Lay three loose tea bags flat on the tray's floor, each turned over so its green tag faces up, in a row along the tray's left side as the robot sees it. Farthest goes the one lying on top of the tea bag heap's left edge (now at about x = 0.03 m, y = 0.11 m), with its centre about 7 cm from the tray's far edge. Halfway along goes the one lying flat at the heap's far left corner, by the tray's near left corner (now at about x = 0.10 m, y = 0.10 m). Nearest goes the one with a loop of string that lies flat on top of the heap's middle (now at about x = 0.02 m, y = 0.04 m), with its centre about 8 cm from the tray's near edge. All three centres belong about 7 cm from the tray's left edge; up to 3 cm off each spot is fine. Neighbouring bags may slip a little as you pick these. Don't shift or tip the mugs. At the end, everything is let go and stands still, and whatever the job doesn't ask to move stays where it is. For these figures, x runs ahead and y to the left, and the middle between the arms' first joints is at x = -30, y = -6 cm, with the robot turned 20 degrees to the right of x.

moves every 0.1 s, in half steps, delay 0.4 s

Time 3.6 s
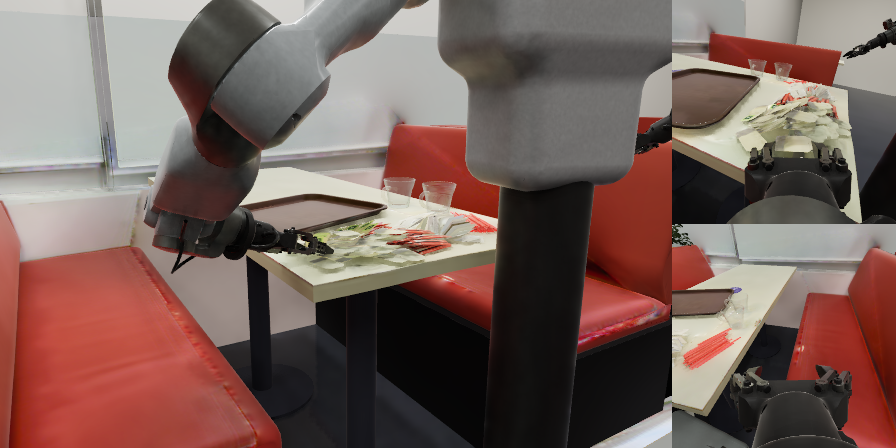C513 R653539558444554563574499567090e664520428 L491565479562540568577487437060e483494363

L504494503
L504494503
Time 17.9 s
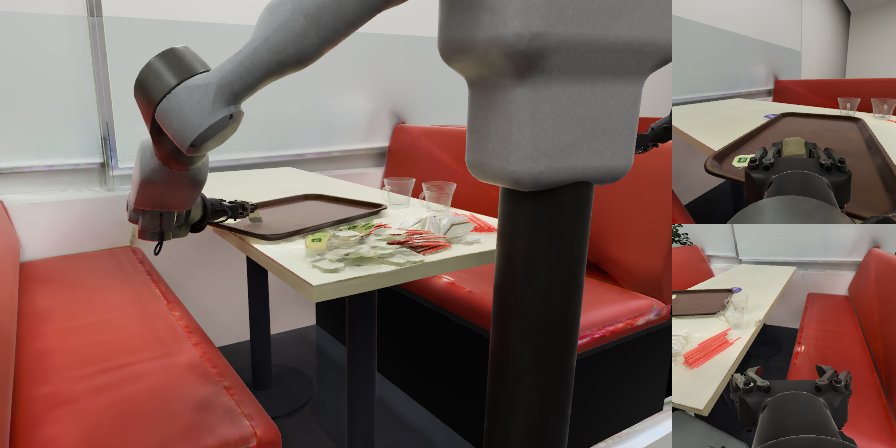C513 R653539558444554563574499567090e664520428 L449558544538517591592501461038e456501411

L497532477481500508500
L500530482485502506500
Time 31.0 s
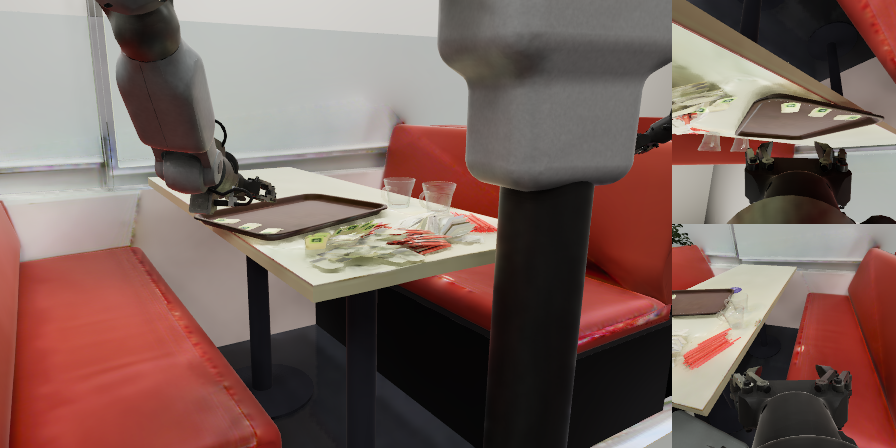C513 R653539558444554563574499567090e664520428 L458549521529537588405500531077e446459392

L503502496
hold
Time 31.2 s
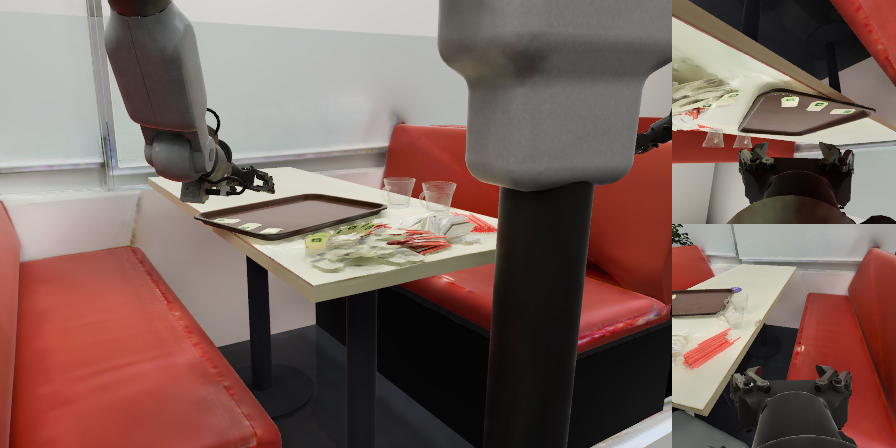C513 R653539558444554563574499567090e664520428 L457544516529538588405500532087e444448394

hold
hold
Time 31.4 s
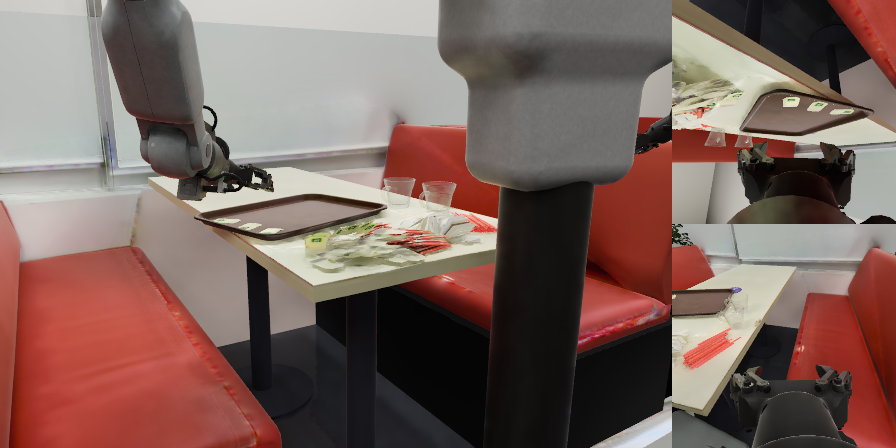C513 R653539558444554563574499567090e664520428 L457544515530538587405500532088e443444396

hold
hold
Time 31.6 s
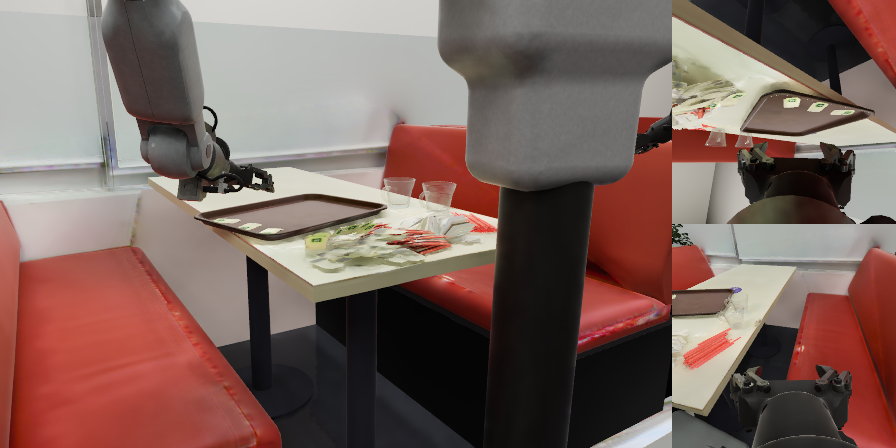C513 R653539558444554563574499567090e664520428 L457544514530538587405500532089e443444396

hold
hold
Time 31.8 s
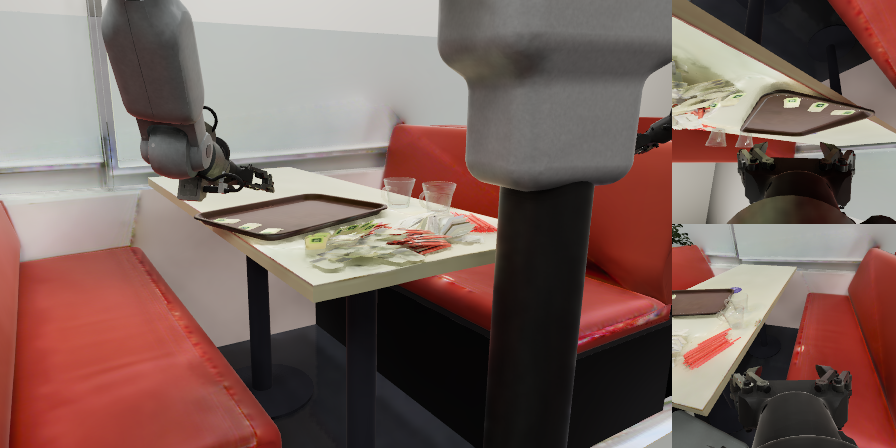C513 R653539558444554563574499567090e664520428 L457544514530538587405500532089e443444396

hold
hold
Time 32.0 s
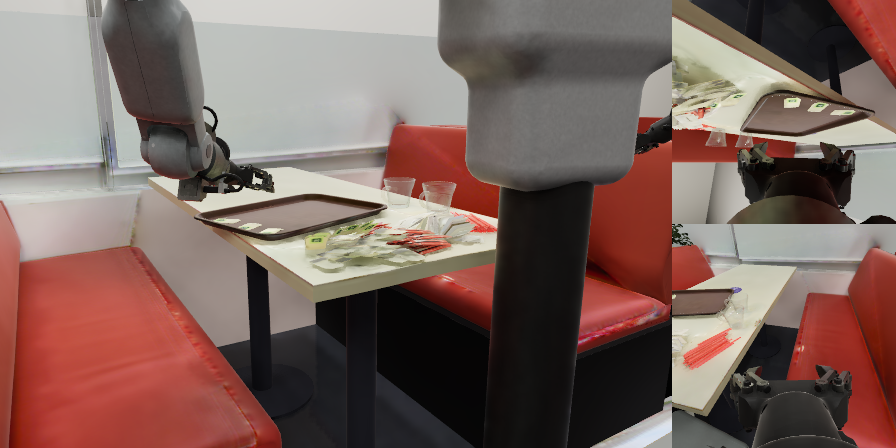C513 R653539558444554563574499567090e664520428 L457544514530538587405501532089e443444396

hold
hold
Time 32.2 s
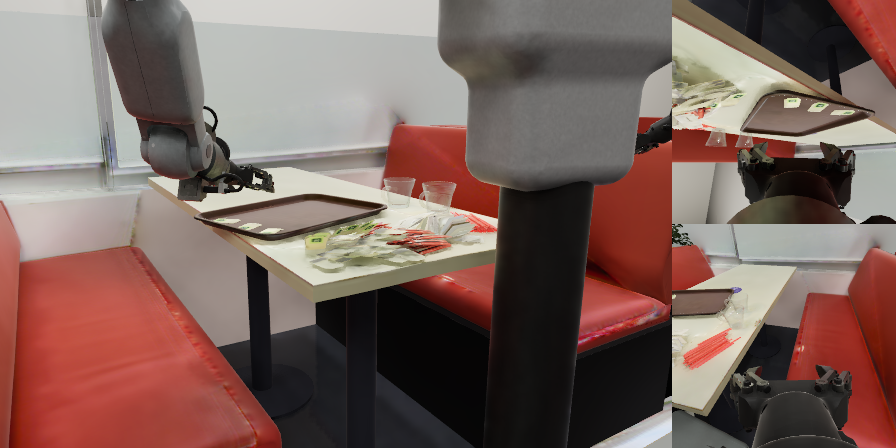C513 R653539558444554563574499567090e664520428 L457544514530538587405501532089e443444396

hold
hold
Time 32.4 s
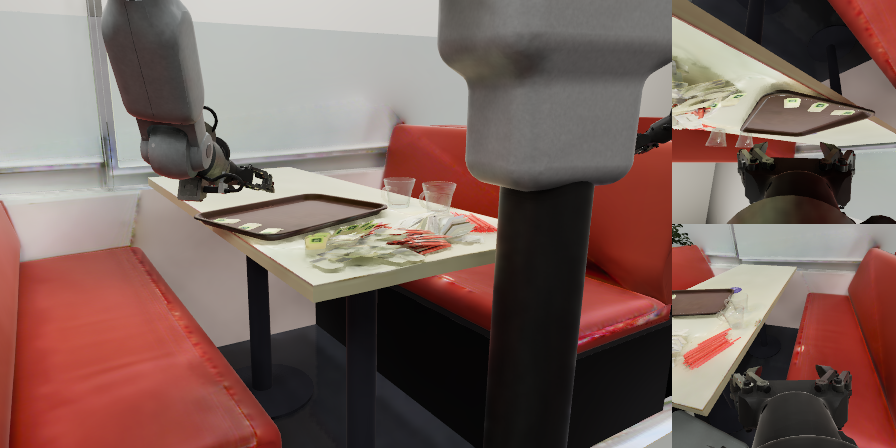C513 R653539558444554563574499567090e664520428 L457544514530538587405501532089e443444396

done
